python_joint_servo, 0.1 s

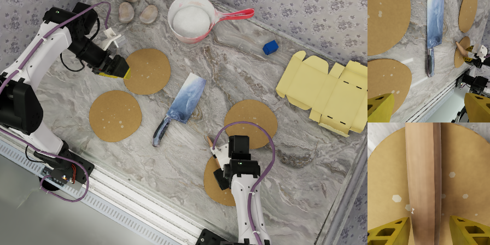R joints 25 88 49 -50 -1 -29, 215 -199 28, 0 1 -100, 82 -58 -1, 38. L joints 8 101 82 -80 46 12, 311 237 162, 2 -72 -70, 3 -70 72, 70. Camera 104 -94 1062, 18 10 -98, 48 -88 0
right.servo_j([0.443, 1.538, 0.849, -0.875, -0.018, -0.508])
right.gripper.move(0.038)
left.servo_j([0.145, 1.768, 1.438, -1.389, 0.796, 0.208])
left.gripper.move(0.070)

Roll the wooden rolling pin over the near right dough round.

right.servo_j([0.367, 1.610, 0.899, -0.866, -0.006, -0.638])
